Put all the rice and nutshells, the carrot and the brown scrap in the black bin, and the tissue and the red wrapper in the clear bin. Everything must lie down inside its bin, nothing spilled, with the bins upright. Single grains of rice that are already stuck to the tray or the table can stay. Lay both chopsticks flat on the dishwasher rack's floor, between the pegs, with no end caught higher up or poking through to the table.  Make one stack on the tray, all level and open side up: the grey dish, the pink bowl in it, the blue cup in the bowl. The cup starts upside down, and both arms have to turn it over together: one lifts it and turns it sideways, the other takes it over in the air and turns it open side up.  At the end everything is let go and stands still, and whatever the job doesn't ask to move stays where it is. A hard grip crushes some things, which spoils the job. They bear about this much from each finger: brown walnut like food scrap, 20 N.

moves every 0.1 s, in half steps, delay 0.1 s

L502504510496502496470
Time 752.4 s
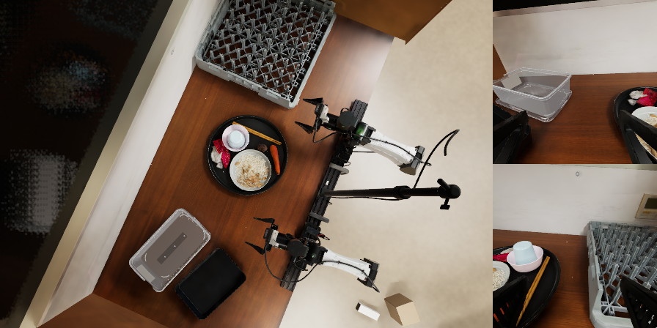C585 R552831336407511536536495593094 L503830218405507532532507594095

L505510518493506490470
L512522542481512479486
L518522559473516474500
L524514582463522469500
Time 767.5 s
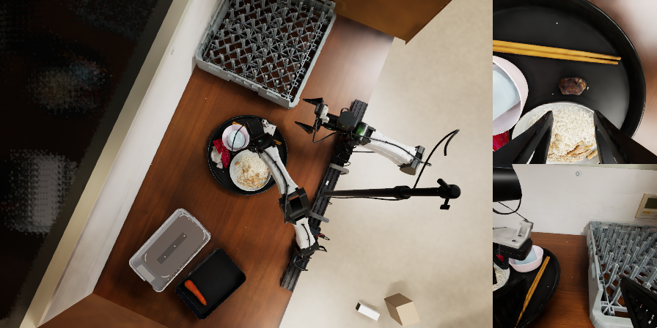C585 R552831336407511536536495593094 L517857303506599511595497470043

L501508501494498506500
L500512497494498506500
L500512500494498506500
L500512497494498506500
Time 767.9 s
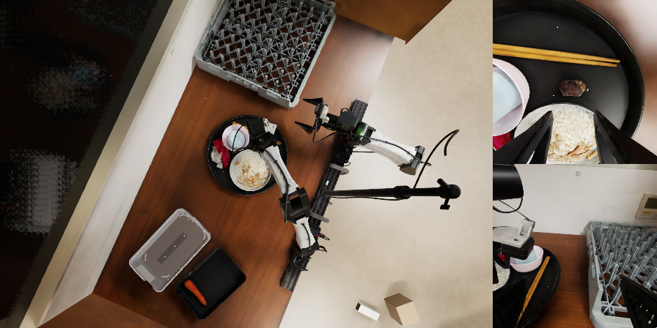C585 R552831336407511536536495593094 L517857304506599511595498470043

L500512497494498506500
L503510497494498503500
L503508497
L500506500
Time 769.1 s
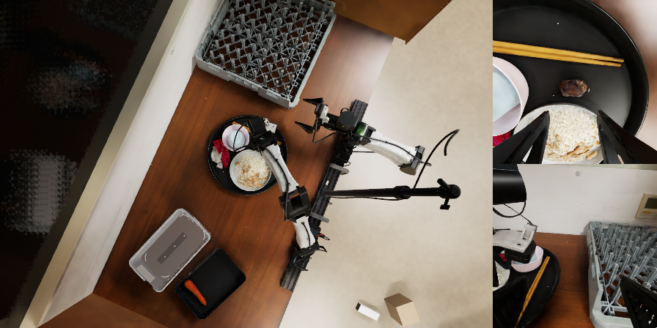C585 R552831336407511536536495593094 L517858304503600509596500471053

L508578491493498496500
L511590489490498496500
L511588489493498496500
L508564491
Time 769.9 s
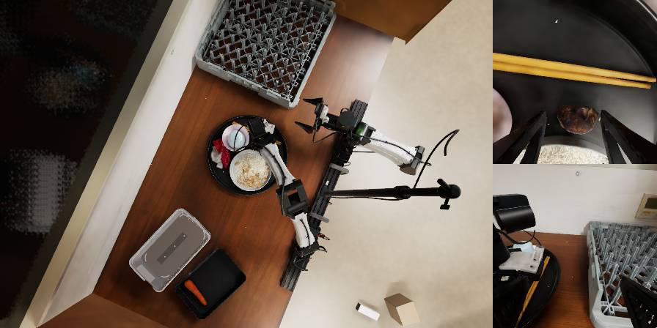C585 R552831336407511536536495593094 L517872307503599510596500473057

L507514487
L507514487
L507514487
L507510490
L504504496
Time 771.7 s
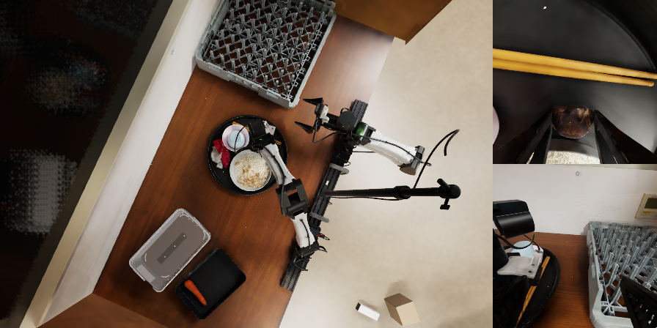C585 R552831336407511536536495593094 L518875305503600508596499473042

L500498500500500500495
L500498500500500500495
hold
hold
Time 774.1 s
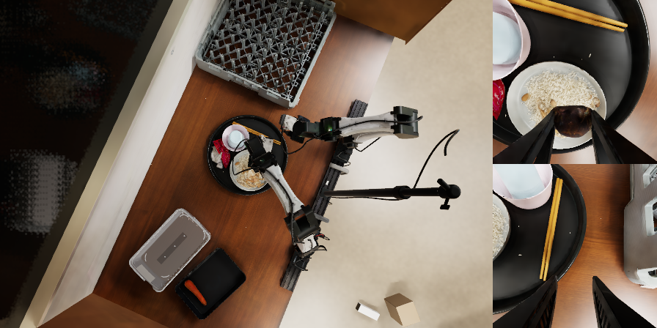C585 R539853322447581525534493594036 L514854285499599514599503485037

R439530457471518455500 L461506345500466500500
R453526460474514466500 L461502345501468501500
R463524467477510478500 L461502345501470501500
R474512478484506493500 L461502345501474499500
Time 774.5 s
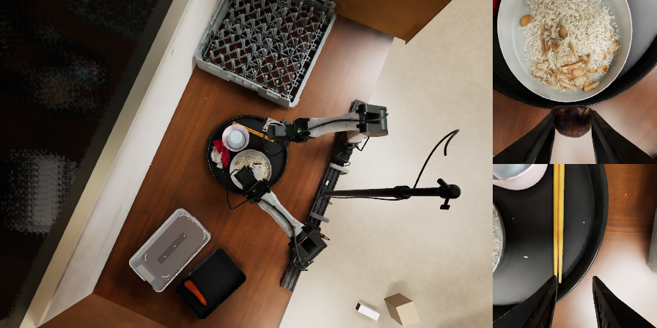C585 R532860318475595517540494592036 L507855258497599512600502507037

R477504483489504500500 L462504346501476499500
R483496492493502504500 L467506348501478499500
R483492495496502504500 L472508348500478497500
R484492496 L474508349501480496500
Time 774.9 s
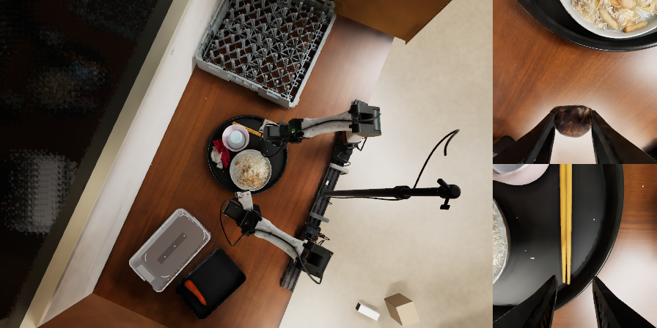C585 R531862316479597513541497591036 L499855231495599510596502528037

R484492496 L474508349501480496500
R486492497 L477510349503482494500
R486492497 L477510349503482494500
R489494497 L471512352504484496500
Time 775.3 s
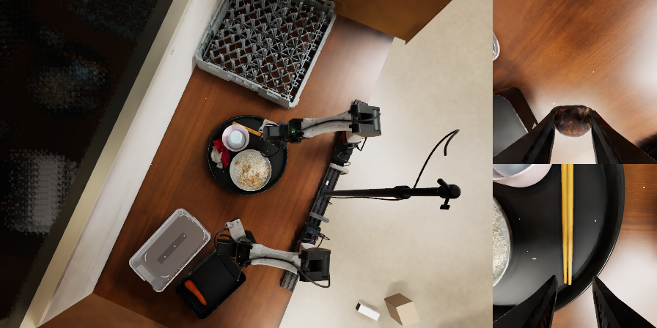C585 R530862315478597512541498591036 L494856203495600508589501546037

R493498499 L460508352504484499500
L460512358504484499500
L464522362504484499500
L477548391506488497500
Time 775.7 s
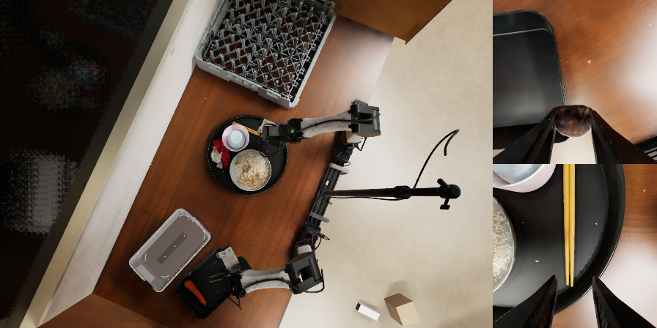C585 R529861315477597512542499591036 L489858177497600507580498559037

L487568415506492497500
L489574451504498501500
L490570470
L494552486501502504500
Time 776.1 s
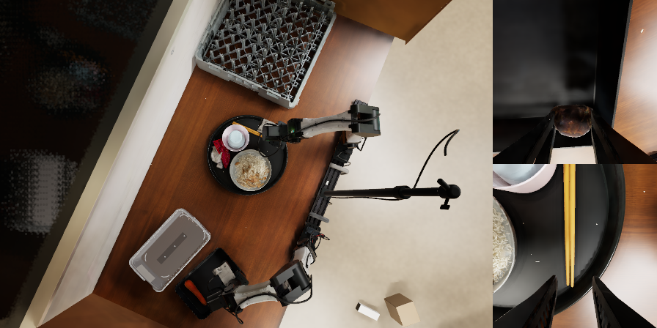C585 R529861315477597512542499591036 L486868164497600507576498565036

L504546496504500501500
L508534500
L510524501506500497500
L513522504507500496500
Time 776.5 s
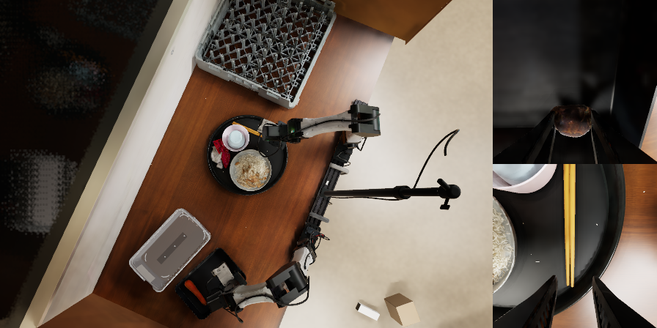C585 R529861315477597512542499591036 L484872162494600506576501564036

L511520503506500497500
L511520503506500497500
L511520503506500497500
L511516503506500497500
L506508503
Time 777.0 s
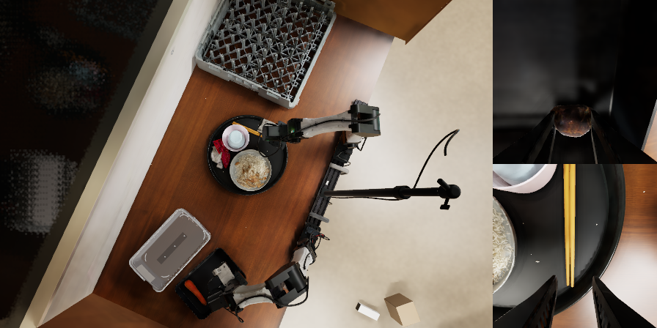C585 R529861315477597512542499591036 L486874162495600507576499565036

hold
hold
hold
hold
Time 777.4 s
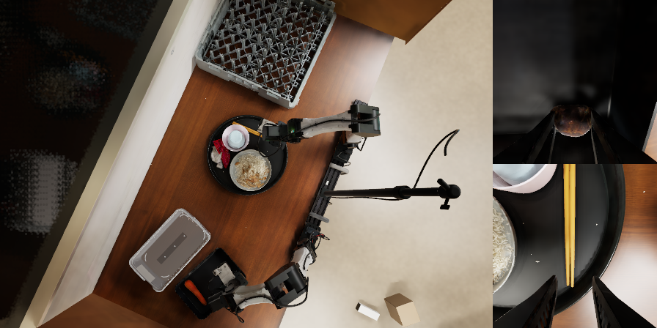C585 R529861315477597512542499591036 L486874163495600508576498564036

hold
R500514497500500497500 L500500500500500500517
R500528494 L499500499500500500517
R500552494500498494500 L487476493497500506509
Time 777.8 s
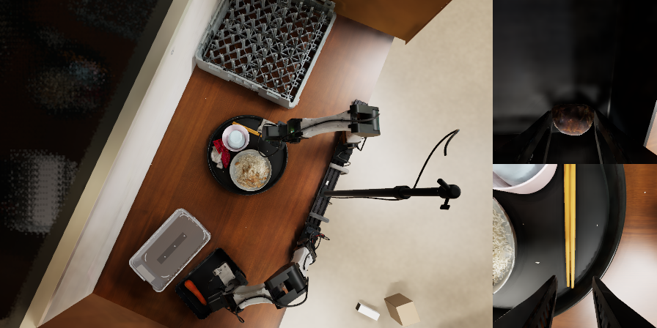C585 R528862315477597512542499591036 L486874163495600508576498564048

R501570496500498492500 L474452486493500510500
R508580500500500489500 L467420485493500513500
R516580501500500489500 L459390482490500516500
R517560503501500493500 L458376509492500514500
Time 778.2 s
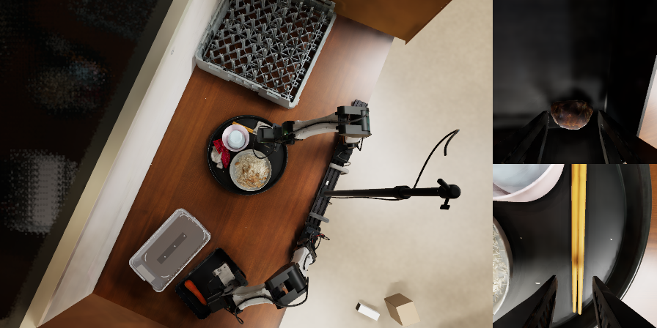C585 R523870315475596512541500591036 L486871163496600509576497564052

R516542504501500496500 L464376540495500511500
R521528504 L473408588500500503500
R527522504500500492500 L479436619503498497500
R530522504500500492500 L484460640504494493500
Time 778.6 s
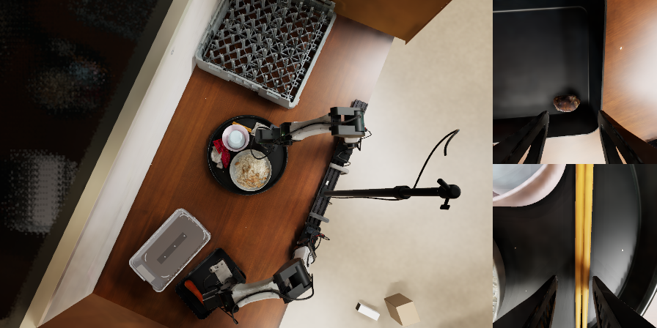C585 R521874314473596512541501591036 L484858174501599511579493561052

R530522504500498492500 L484470646504490493500
R531522502501498490500 L485474650503488491500
R531522502501498490500 L488478650504486490500
R525516502500500492500 L484482652504486490500
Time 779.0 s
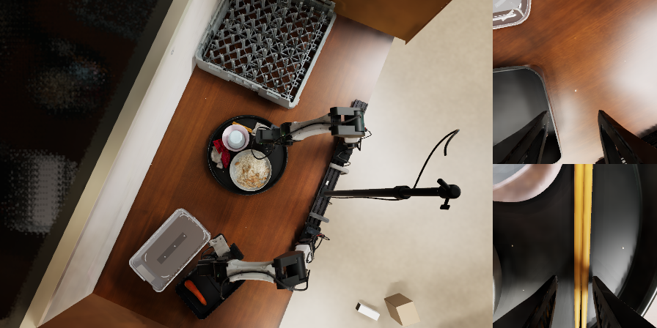C585 R522875314474596512541500591036 L484858196509599513580485558052

R517510503 L484488654505486489500
R516510501 L484490657507486487500
R514508500 L485488659507484487500
R514508500 L485488659507484487500
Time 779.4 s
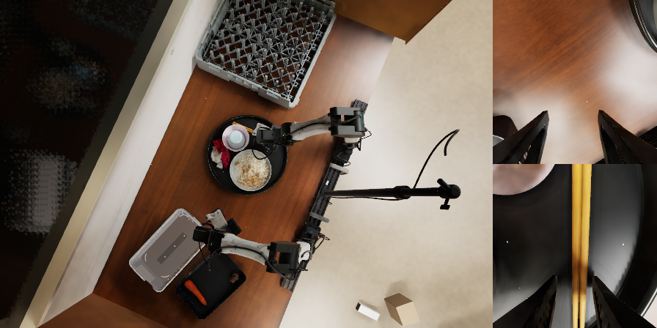C585 R523876314475596512541500591036 L484858222517597515578477558052

R514508500 L487488660507486487500
R514508500 L489488651505488489500
R514508500 L492488643507488490500
R514508500 L499488616506488491500
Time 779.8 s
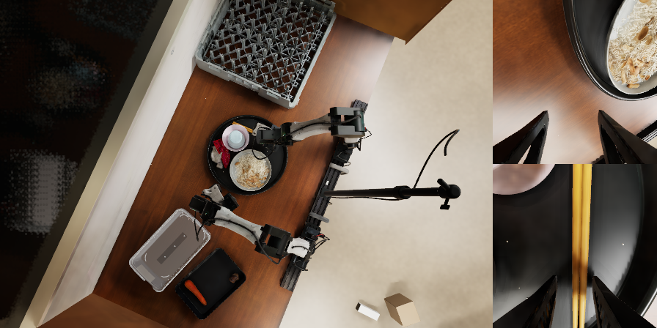C585 R523876314475596512541500591036 L482859246525595518576470558052

R514508500 L504490593506488494500
R514508500 L504490562503490497500
R514508500 L501490542503492500500
R514508500 L496488527503494503500
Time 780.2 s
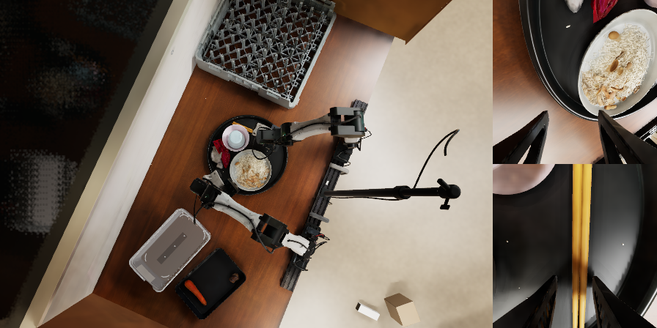C585 R523876314475596512541500591036 L484860260529594520572465560052

R514508500 L495488520
R514508500 L495486517
R514508500 L495488517
R514508500 L493488516
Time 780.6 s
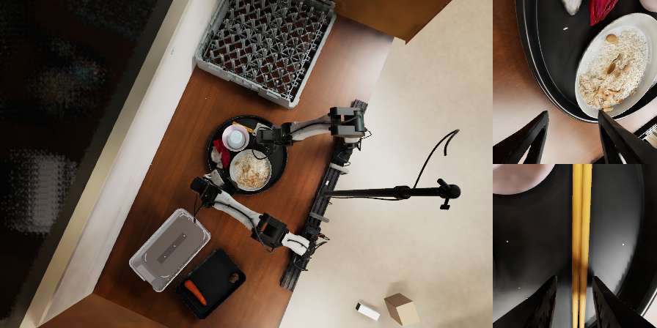C585 R523876314475596512541500591036 L484860260529593521571465561052

R513508501 L493488516
R514508500 L495488514
R514508500 L496492507
R514508500 L497496503
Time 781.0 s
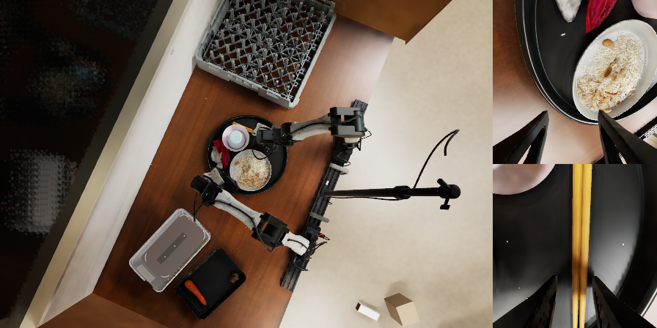C585 R523876314475596512541500591036 L484859262528594521571465561052

R514508500 L497496500
R514508500
R514508500
R514508500
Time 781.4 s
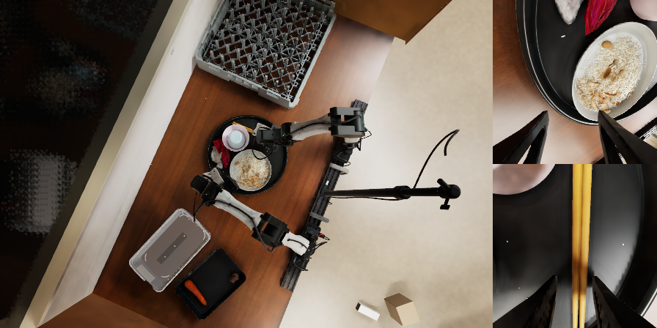C585 R523876314475596512541500591036 L484858262527594522571465561052

R513506501 L506510500499500499495
R510504501 L508520500499500499495
R509502503 L517544503497500497495
R506498503 L533566501496500493495
R506498503 L541576501493500490495
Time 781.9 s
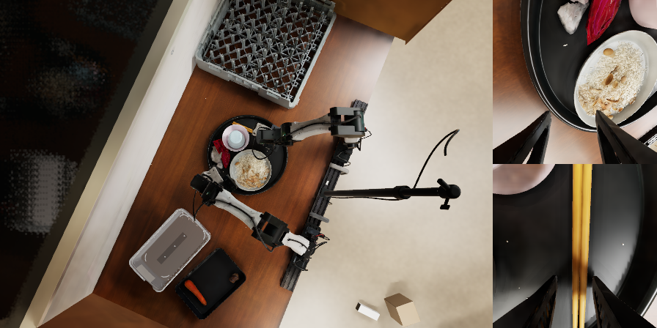C585 R523876314475596512541500591036 L482861264524594523572466560046

R506496503 L540576499493500490495
R506496503 L531562500494500492495
R504496504 L527552495496498493495
R504496504 L521536493496498493495
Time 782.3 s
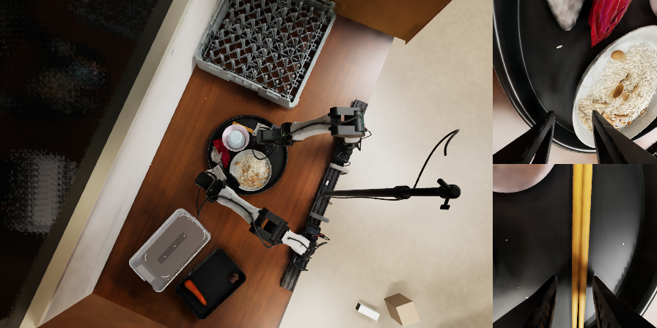C585 R523876314475596512540499592036 L485870266524594523573466560039

R504496504 L521524490494498492495
R501496504 L521520490494500492495
R499496504 L521520490496500493495
R497496503 L521520490496500493495
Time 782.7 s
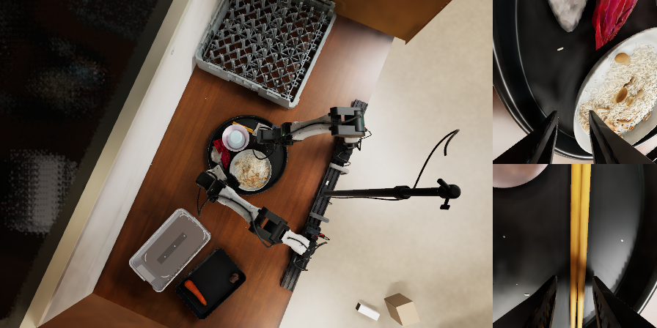C585 R524876314477597511540499592036 L485871266524594524572467561032

R494496503 L521520490496500493495
R494496503 L517514491496500493495
R494496503 L510510496497500497495
R494496503 L507506496499500499495
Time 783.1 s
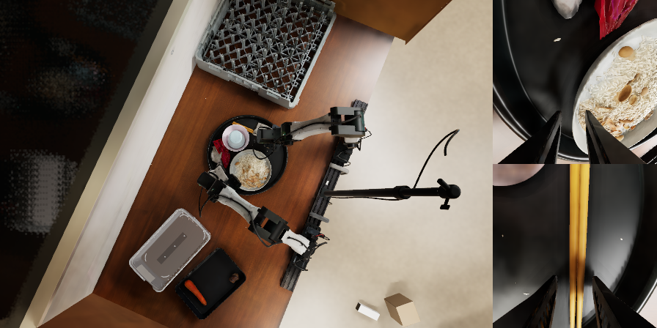C585 R524876315477597511540499592036 L487873266526594522571466561025

R494496503 L504502496499500499495
R494496503 L499500499500500500495
R494496503
R494496503 L497498500
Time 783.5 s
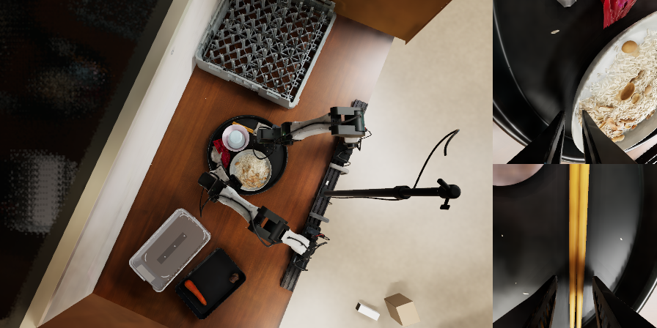C585 R524876315477597511540499592036 L488874265527594521571465561018

R494496500
R496498501
R496498501
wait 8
R497498497
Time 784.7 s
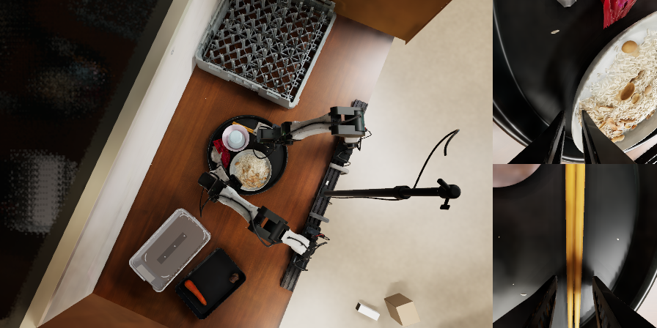C585 R524876315477597512541498591036 L488874265527594521571465561018

R497498497
R497498497499498501471 L499498501500500500481
R497498497499498501471 L499498501500500500481
R499498496500498500488
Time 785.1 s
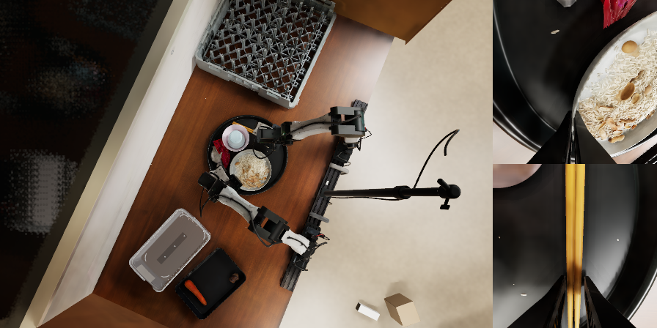C585 R524876315477597512541498591014 L488874265527594521571465561003

hold
L496498501
L497498503
L497498503
L497498503
L496498501
hold
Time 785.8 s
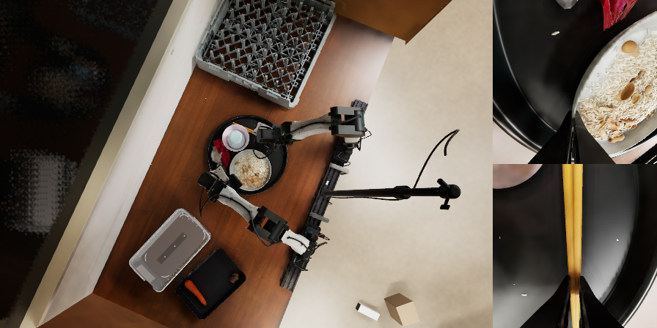C585 R524876315477597512541499591010 L488874265527594522571465561002

hold
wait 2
R496488501500502506500 L497478500501500504498
R489474503499504510500 L493456502506500508498
R483454506499508516500 L493432496506500508498
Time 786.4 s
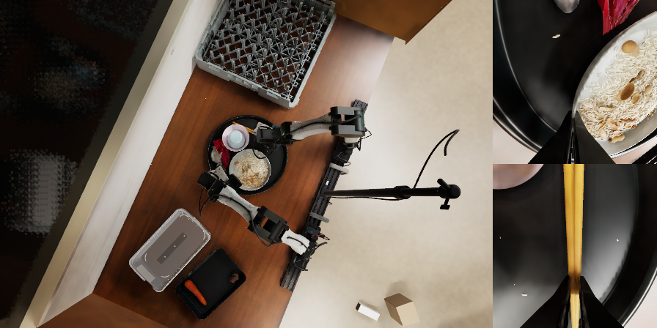C585 R524875315477597512541499591010 L488873265527594521571466561002

R476434507500512520500 L496406493507502510498
R476412516500516520500 L497380486510500513498
R479400524500518520500 L495368479512500517498
R494394544500516517500 L504372453510496515498
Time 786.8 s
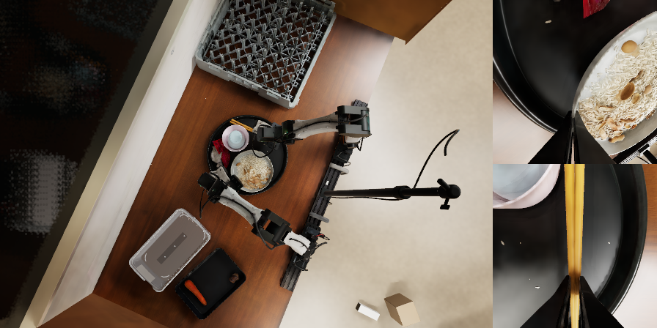C585 R522867316473595512544501590010 L490864263528594520571466562002

R505390561502512513500 L510380432510494513498
R517396578503508508500 L523400399506490508498
R518402582502502507500 L539422374501488504498
R518422596500496503500 L545444359501484501498
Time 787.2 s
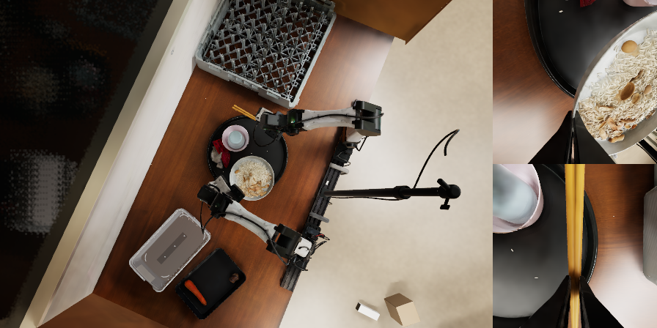C585 R524852326472595515551501586010 L491847251523594524568467565002

R519436607499492501500 L545452354501484501498
R516460621499488499500 L545456351500484503498
R513478627497486494500 L545460351500486503498
R508498636496482493500 L535472352500484500498
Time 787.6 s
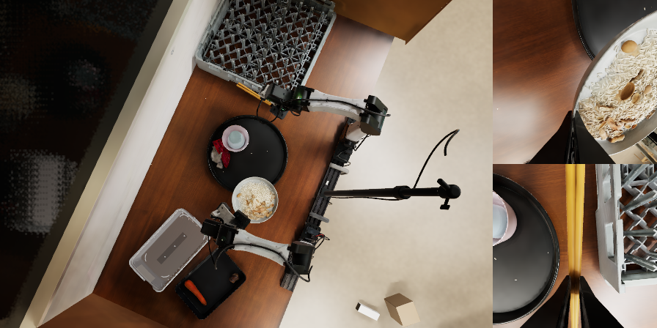C585 R528841346473595516553500585010 L496839227520594527557466575002

R506514640494480492500 L525486351501484499498
R506516643494480494500 L504510359501482496498
R503512643497480497500 L488528369503482494498
R502510636497480500500 L466544383503482494498
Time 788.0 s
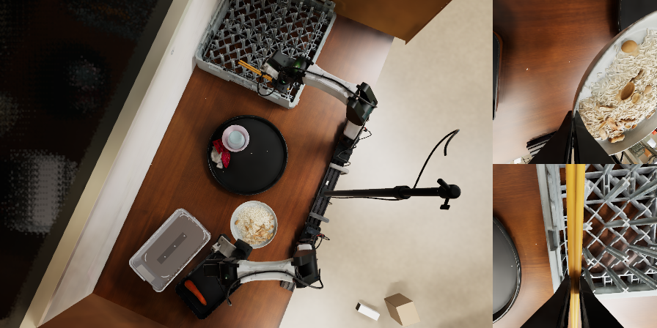C585 R530842372478597514551499586010 L496837201517594530543465583002

R503510629497480500500 L447552390501482496498
R506510600497482500500 L435550395500480503498
R507510576499484501500 L431548396499478504498
R503508542497488503500 L432538395496478507498
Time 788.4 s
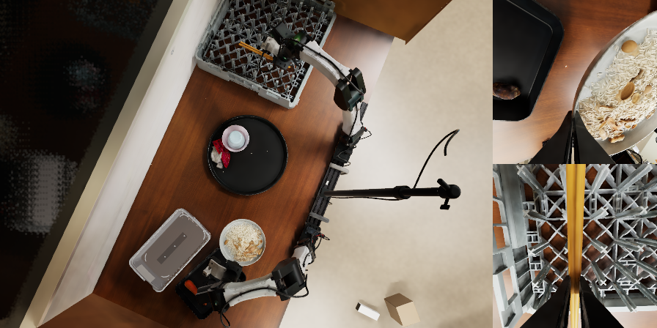C585 R532842393479597513546499589010 L487846182515593534529463588002

R500508523499492504500 L432528392493478510498
R499510507497494503500 L433510391487480516498
R497512503494496503500 L435498389483480520498
R497512503 L439488388481482523498
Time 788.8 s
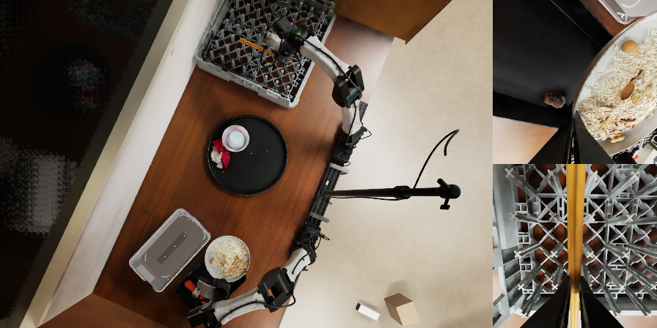C585 R533842397478597513543498590010 L475851164505595531520469593002

R499512504 L440484386478482523498
R500512503 L446484389478484523498
R501512501 L449484392478484520498
R501510501 L460484409480486517498
